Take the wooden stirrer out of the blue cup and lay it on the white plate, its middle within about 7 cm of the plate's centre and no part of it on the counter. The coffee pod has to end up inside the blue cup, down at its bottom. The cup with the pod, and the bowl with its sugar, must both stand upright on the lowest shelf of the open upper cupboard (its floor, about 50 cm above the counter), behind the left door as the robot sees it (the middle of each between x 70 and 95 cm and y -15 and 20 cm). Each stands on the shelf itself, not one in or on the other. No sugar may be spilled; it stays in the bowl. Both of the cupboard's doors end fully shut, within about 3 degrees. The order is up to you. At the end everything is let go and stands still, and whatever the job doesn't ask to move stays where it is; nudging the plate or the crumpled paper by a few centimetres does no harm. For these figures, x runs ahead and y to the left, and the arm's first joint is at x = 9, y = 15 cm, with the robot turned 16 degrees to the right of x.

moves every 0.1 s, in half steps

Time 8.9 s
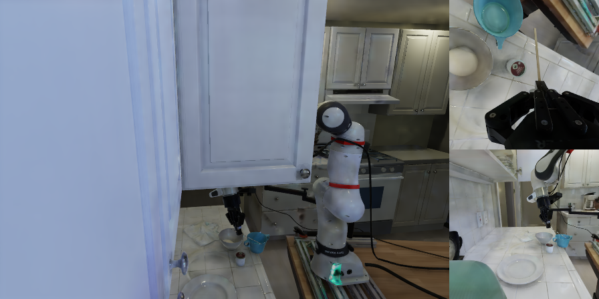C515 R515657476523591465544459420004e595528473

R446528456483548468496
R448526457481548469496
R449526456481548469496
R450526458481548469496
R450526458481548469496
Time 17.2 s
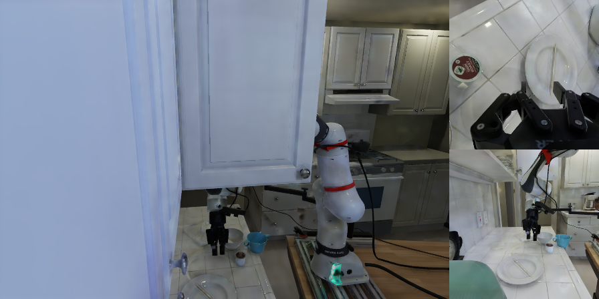C515 R495669461505584446446457428055e576534470

R594492552549496491514
R590492550546496490508
R568492533534498493506
R561494530529500494508
R556496529527500495508
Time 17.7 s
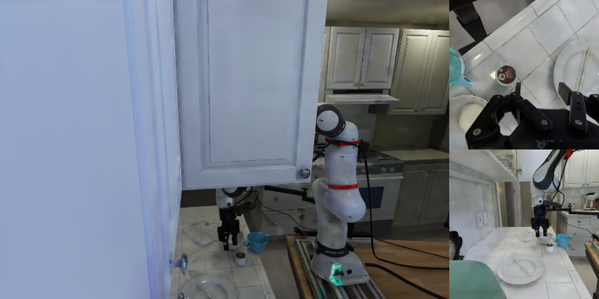C515 R508668470510595470447479418071e589529471

R552498531526498493505
R544498522520498495500
R537498517517500497504
R532500513514500496505
R529500513514500496500
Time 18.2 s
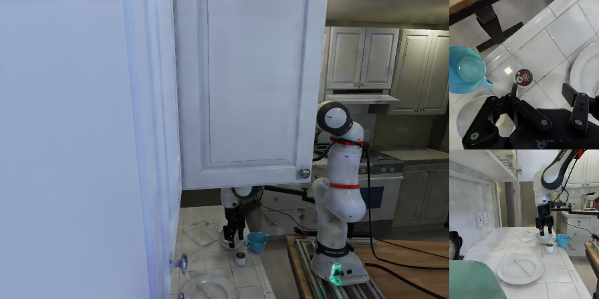C515 R514668474512598482447491416078e596528472

R526500512514498496500
R525500510512498497500
R520500506510500496500
R519502507508500497500
R521502511510500496500
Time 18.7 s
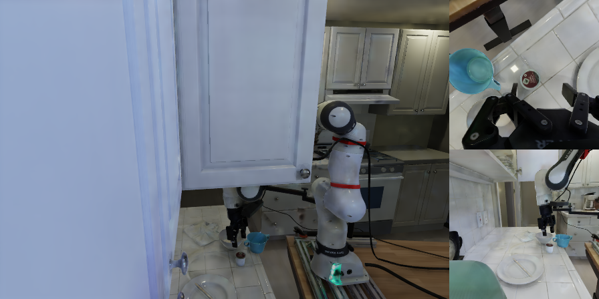C515 R517668476513598488448497415078e599527472

R518502510507500496500
R514502508505500497500
R510502505
R509502506
R508502505
